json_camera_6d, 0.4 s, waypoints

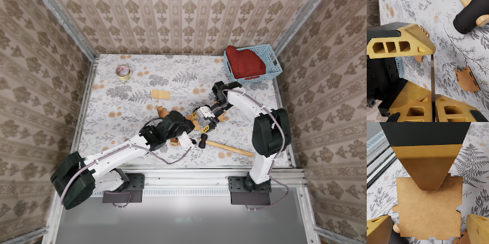R 72 10 770, -73 58 37, -50 -81 30, 66. L 38 19 742, 66 -14 74, -57 55 61, 2. Camera 850, 1 -33 -94
{"right": {"position": [0.072, 0.010, 0.770], "rotation": [-0.473, -0.034, -0.880, -0.497, -0.815, 0.298], "gripper": 0.066}, "left": {"position": [0.038, 0.019, 0.742], "rotation": [0.493, 0.823, -0.282, -0.571, 0.550, 0.609], "gripper": 0.002}}

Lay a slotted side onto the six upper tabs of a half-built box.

{"right": {"position": [0.102, -0.009, 0.777], "rotation": [-0.477, -0.036, -0.878, -0.499, -0.811, 0.304], "gripper": 0.067}, "left": {"position": [0.008, 0.026, 0.761], "rotation": [0.646, 0.666, -0.374, -0.541, 0.745, 0.391], "gripper": 0.000}}
